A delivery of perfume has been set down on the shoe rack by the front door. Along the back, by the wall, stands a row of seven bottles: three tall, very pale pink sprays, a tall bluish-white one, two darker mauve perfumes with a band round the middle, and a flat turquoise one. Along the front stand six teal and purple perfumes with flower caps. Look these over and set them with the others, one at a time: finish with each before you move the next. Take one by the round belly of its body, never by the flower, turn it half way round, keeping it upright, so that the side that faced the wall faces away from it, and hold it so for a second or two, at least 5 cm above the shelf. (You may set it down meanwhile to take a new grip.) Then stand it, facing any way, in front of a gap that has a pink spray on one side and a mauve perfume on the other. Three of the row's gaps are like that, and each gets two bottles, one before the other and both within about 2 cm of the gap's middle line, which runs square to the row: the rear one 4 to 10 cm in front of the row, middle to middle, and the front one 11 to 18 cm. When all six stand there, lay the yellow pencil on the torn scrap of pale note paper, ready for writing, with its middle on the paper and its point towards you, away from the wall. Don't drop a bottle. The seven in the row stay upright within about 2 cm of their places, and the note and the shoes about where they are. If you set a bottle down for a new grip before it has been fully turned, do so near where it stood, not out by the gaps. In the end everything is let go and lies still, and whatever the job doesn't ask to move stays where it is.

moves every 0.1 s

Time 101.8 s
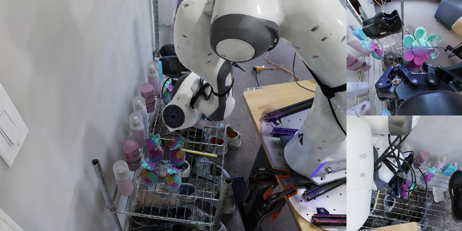C551 R527735450526570567593500463063e534581380

R488504511498473500490
R489506506498480500490
R489507503499485500490
R490507500499491500490
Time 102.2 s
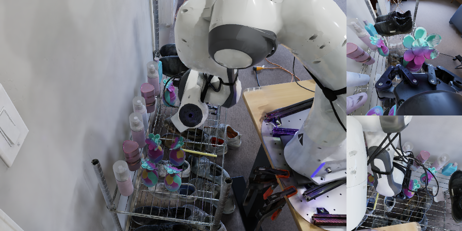C551 R526735453514570570598499481063e533582378

R490506497499494501490
R489506496499495501490
R489506496499496501490
R490506497498496501490
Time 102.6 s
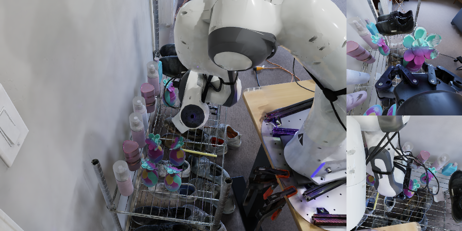C551 R526735453513570570599499483063e533582377

R491505498499497501490
R493504500
R496503500
R498502500
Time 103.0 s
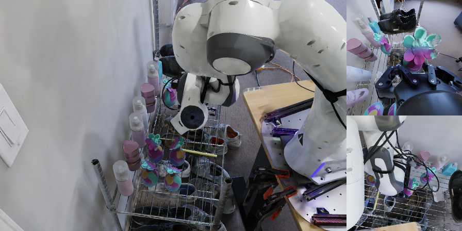C551 R524736452511571570599500485063e532584376

hold
hold
hold
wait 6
R499500507500497500490
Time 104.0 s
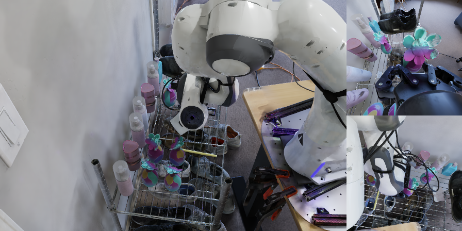C551 R523736453510570570599500486063e532584376

R497500513500494500490
R494503528500489500490
R491506540499485500490
R488513555499480500490
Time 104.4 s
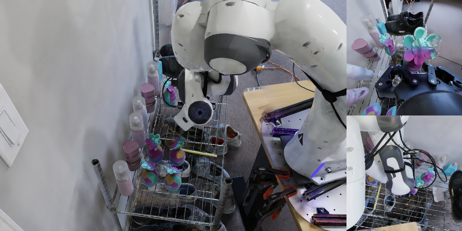C551 R521735460500570571600500500063e531586379

R486518565499476499490
R483525566499476499490
R478529563499478500490
R478541547499483501490
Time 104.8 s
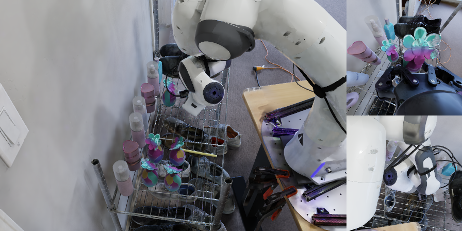C551 R518739480484571569597498524062e531591395

R479550532500487502490
R483554515500492502490
R486554504500495502490e495543525
R488546498500497501490e496535519
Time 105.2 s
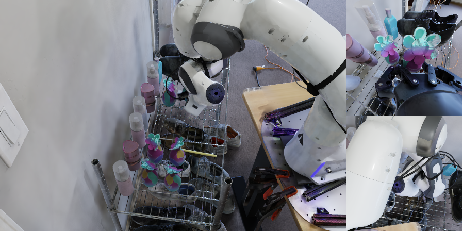C551 R516751486478571567595499532062e530601405

R490537498
R493526500
R495519502
R496514502
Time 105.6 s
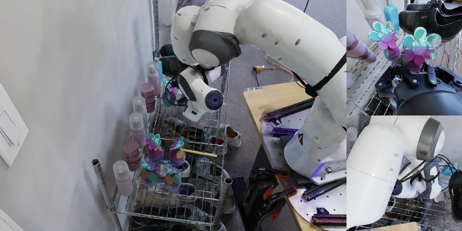C551 R514758486477571566594499534062e529607407

R496512501
R497510501
R497508500e504503512
R498507500e505502512
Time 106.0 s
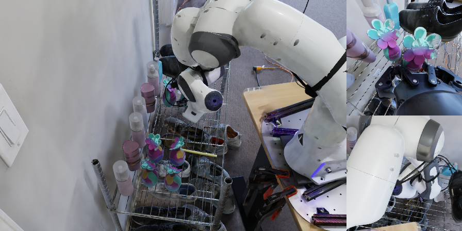C551 R514760486477571566594500534062e529608407

R499506500
R499505500501501500525
R499504500501501500525
R500502500501501500525
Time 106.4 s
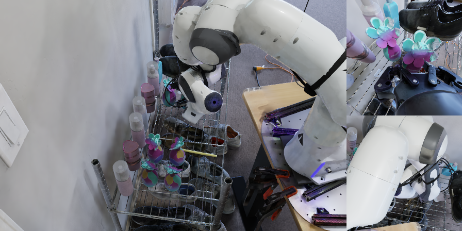C551 R513761486476571567594500533072e530608409

R500501499500500500519
R501501498500500500510
R501501498
R501500498
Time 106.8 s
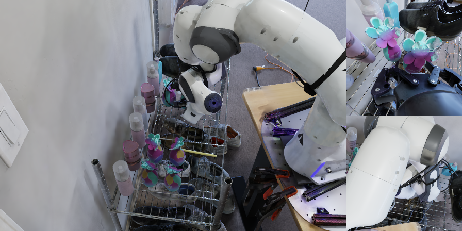C551 R513761486476571567594500533087e530608410

R501500498
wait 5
R503492495
R504484491
R505467482500501500500
R506452474
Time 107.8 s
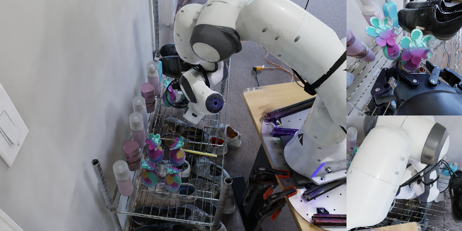C551 R515759484477571566595500533087e531605409

R507441465498505500500
R509436459497510499500e514433468
R509446457494518498500e513443467
R509458456491524498500
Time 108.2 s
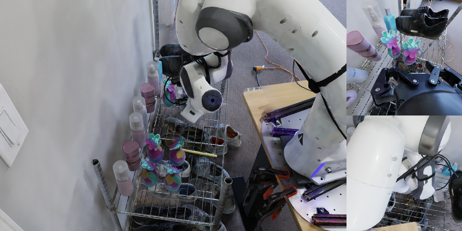C551 R517745473487573567598500520087e533591402

R506471461490527499460
R504482465489528500460
R503489469489527501460
R502492472489526502460
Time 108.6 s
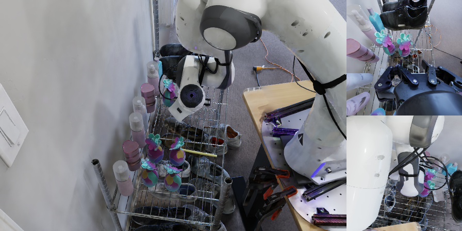C551 R519741463508579560599499489062e534585395

R502492471488528503462
R501491469487531505471
R500490464486536508481
R500490462485540510490
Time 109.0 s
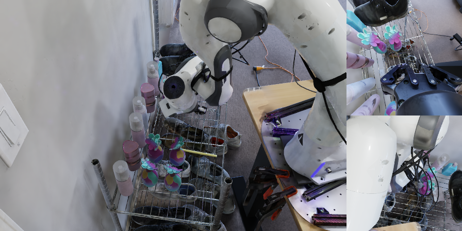C551 R520742453523587544589499455029e537581397

R501488463485542511500
R501488464486543512500
R501489465488544514500
R501491465490544515500
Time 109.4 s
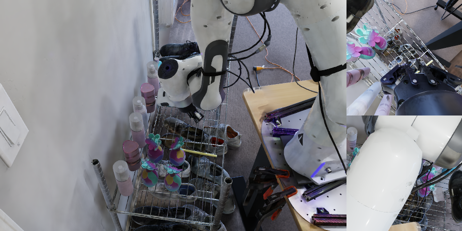C551 R521741442527595518561498420029e545576407

R501493464493545516500
R498496462495546518500
R497496463497546518500
R496495465499545518500
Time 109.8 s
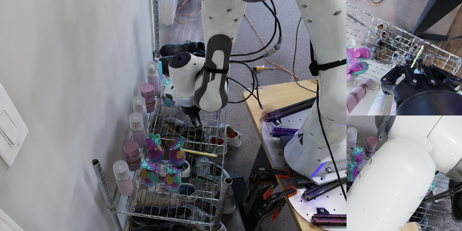C551 R522741431516599502521498402029e549573412

R496500470501540516500e499498495
R496505475502535514500
R495522481502527510500
R494539487502520508500
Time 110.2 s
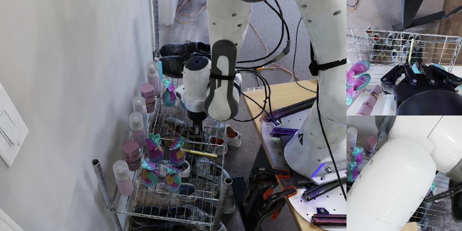C551 R522743422504600498489498401029e548575412

R494549494503513505500
R494553500503509504500
R492548505503506503500
R489541508503505502500
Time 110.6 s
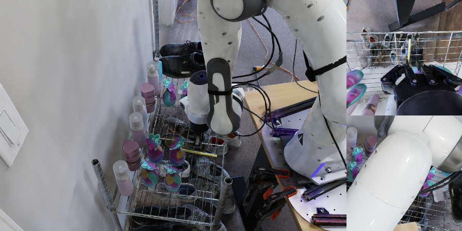C551 R524754419502600497483497402029e541585413

R489532509503504502500
R488526509503503502500
R489520508503503502500
R490517507503503502500
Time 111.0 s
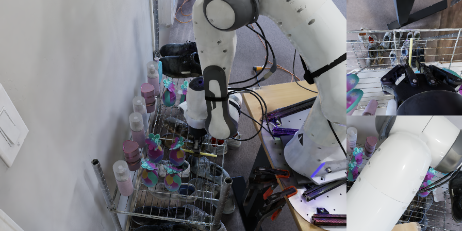C551 R523761420502600497482497402029e538592415

R491514507503503502500
R491513506503503502500
R491512506503503502500
R492512506504503502500
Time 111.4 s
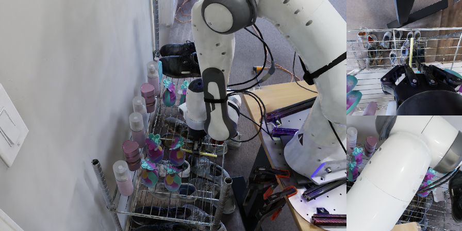C551 R523763420502600497482497402029e537595415

R492512506504502502500
R492512505503502502500
R492512506503502502500
R492512506503503502500
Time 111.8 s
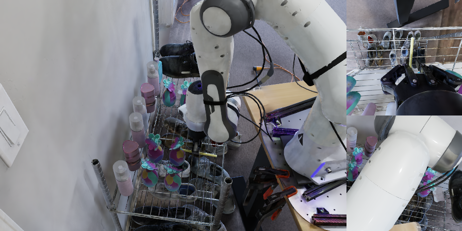C551 R523765420502600497482497402029e537596415

R492511506503503502500
R492511506503503502500
R492510506503503502500
R492508506503503502500
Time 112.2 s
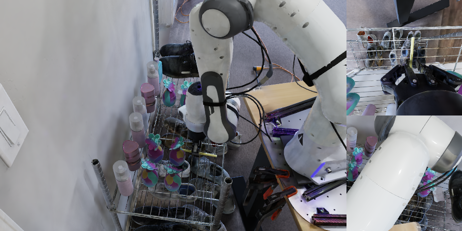C551 R523766420502600497482497402029e536597415

R492507506503503502500
R492506506503503502500
R493506506503502502500
R494506504503502502500
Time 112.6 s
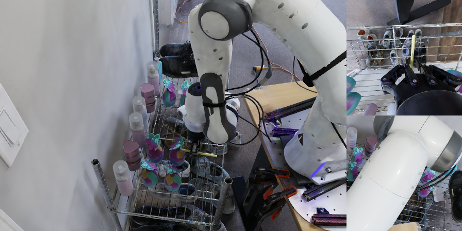C551 R522767421501600498480498402029e536598415

R497505502
R498503501
hold
hold
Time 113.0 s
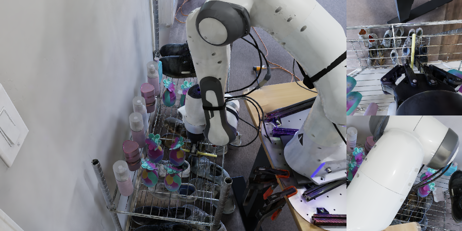C551 R521768421500600500479500402029e534600413

hold
hold
R500500501500500500471
R500500501500500500471
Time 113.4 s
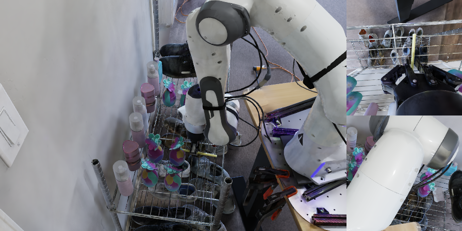C551 R521768422500600500479501402022e534600413

R500500500499499500473
R499500496499499500482
R499500495499499500491
R499500495499499500492
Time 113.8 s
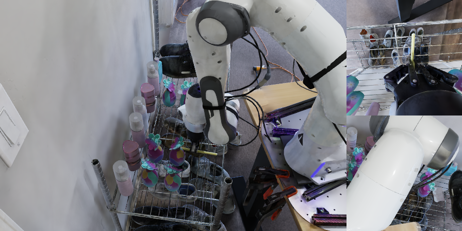C551 R521768423500600501479501402008e534599413

R499491495499499500492
R499481495
R500466496499500500492
R501450499499502500492
R505436508499510499492
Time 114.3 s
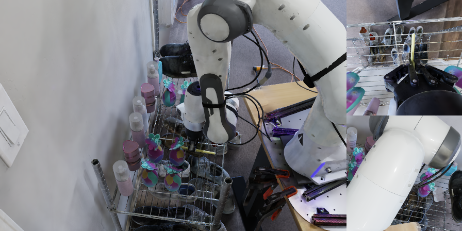C551 R519763423498600501478501402008e536595413

R510428515499518498492
R514429527499530497492
R517432535499539497492
R518439539499546497492
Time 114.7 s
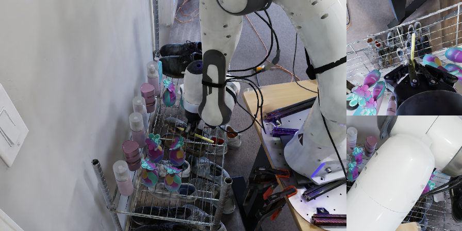C551 R518748433499600503450502413008e545581414

R518445540499549497492
R516450539498550497492
R513452538498551497492
R510456539498551497492
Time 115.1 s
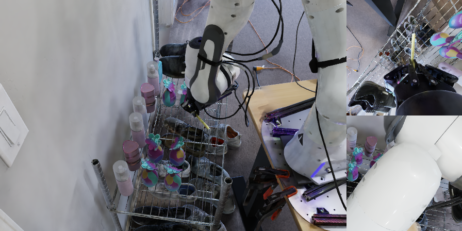C551 R521736448501600503414503449009e554571415

R507460541498551497491
R506466545498551497491
R506471547498551497491
R505477548497551497492
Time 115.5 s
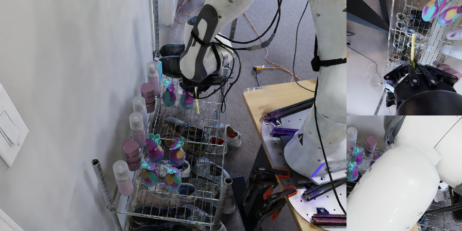C551 R522728463504600502400504500009e557568414

R503482548497551497491
R501486549497551498491
R500491551497551497491
R500496552496551497491
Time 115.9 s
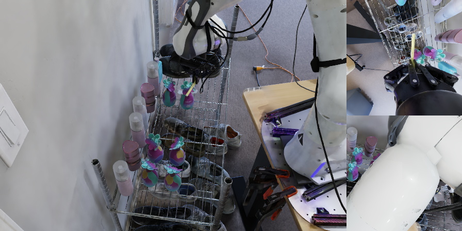C551 R522723477504600499410504544009e557569416

R499499553496551497491
R498503553496551498491
R497507553496551498491
R496517551496551498491
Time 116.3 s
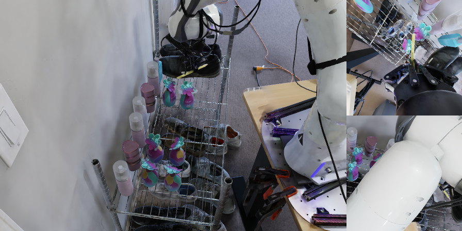C551 R522723495503600495450506587009e553577421

R494525550495551499491
R493541545495548499491
R493553541495545500491e485567531
R494565529496535500491
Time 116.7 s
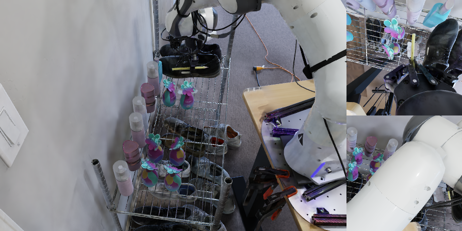C551 R520734508500600492496508600009e549591428

R494572520496525500491
R495566510496515500491
R494557506497509500491
R494542505498506502491
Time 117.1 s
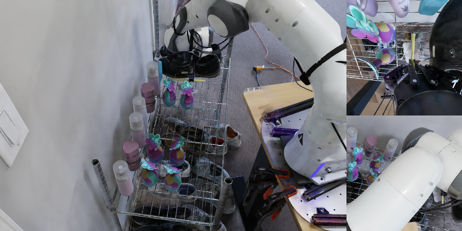C551 R520755509501599489512510599009e546609433

R493530505499504502491
R494520506499503503491
R495514506499503503491
R496509505499503503491
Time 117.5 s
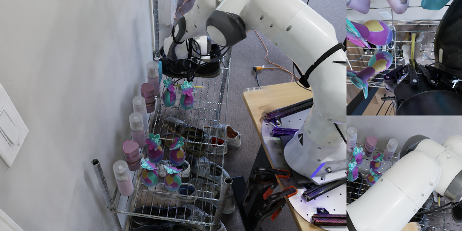C551 R519763509501599489513511599009e546617434

R497506505500503503491
R497505504500503503491
R497504504500502502491
R498501503499502502491
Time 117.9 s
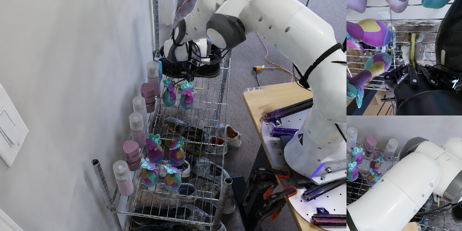C551 R519765509501599489513510599009e546619435

R498499504499502502491
R499498504499502502491
R499497503499502502491
R499496503499502502491
